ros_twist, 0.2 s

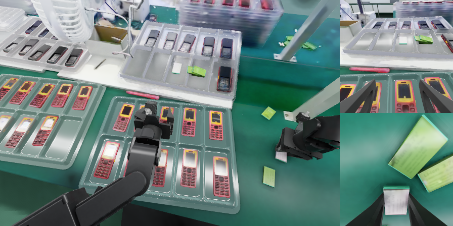R 366 -368 12, 0 0 -100, -41 -91 0, 34. L 475 60 111, 96 -16 -25, -16 -99 -1, 66. Base. Camera 217 26 529, 50 0 -86, 0 -100 0

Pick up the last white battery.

right_twist: {linear: {x: -0.003, y: -0.002, z: 0.004}, angular: {x: 0.02, y: -0.02, z: 0.05}}
right_gripper: {position: 0.000}
left_twist: {linear: {x: 0.000, y: 0.000, z: 0.000}, angular: {x: 0.00, y: 0.00, z: 0.00}}
left_gripper: {position: 0.065}
cmd_vel: {linear: {x: 0.000, y: 0.000}, angular: {z: 0.00}}
